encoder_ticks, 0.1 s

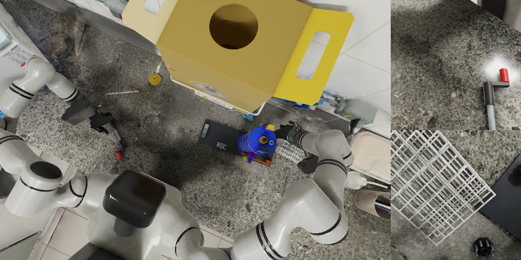R joints -90 -54 -45 -62 14 -48 -79, 429 -332 82, 21 19 -96, -70 72 0, 49. L joints -13 -65 98 88 77 101 -64, 169 273 52, -28 -47 -83, -79 61 -8, 34. Camera 216 -84 933, 10 4 -99, 41 -91 0
1024,1439,1539,1339,2207,1496,1150,49,1902,1308,3168,3049,2929,3201,1317,34

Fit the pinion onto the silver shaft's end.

985,1388,1557,1366,2222,1527,1144,49,1902,1308,3168,3049,2929,3201,1317,34
